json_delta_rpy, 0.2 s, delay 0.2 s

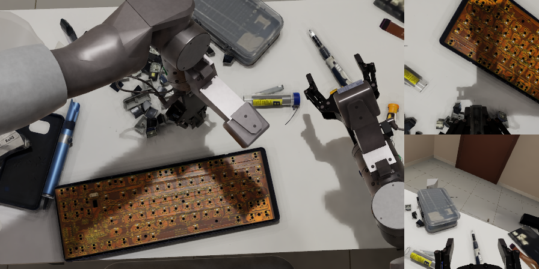R 447 -231 139, 92 20 -35, 29 -93 24, 70. L 404 -12 65, -17 -7 -98, -68 73 6, 16. Camera 100 -12 1084, 26 -1 -97, -4 -100 0

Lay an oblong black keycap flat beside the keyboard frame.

{"right": {"position": {"x": -13.7, "y": 5.3, "z": 2.7}, "rotation": {"roll": -6.1, "pitch": -8.6, "yaw": 7.1}}, "left": {"position": {"x": -8.3, "y": -12.6, "z": 15.7}, "rotation": {"roll": -10.2, "pitch": 5.0, "yaw": 2.3}, "grip": 0.16}}
